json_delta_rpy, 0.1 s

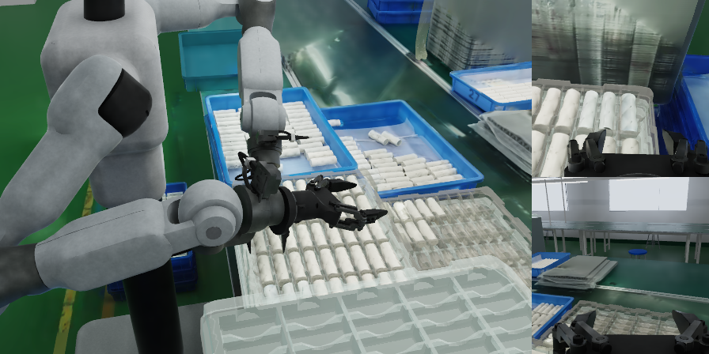R 418 -334 380, 94 25 -23, 26 -97 0, 89. L 254 -244 212, -12 -78 -62, -99 6 11, 69. Camera 85 -1005 926, 18 80 -57, 98 -21 0

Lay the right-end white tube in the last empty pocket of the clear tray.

{"left": {"position": {"x": 0.1, "y": 1.7, "z": 0.9}, "grip": 0.79}}
